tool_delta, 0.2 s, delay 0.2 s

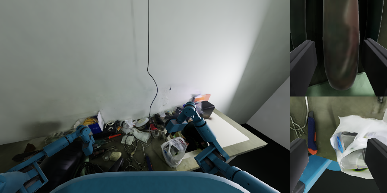R 179 608 390, -32 95 -4, 88 31 35, 53. L -510 838 367, 7 98 -17, 38 -18 -91, 40. Base. Camera 866, -2 53 85, 100 3 0

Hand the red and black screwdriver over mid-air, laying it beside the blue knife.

R500500500500500500499 L500501503500500500460 B500500500
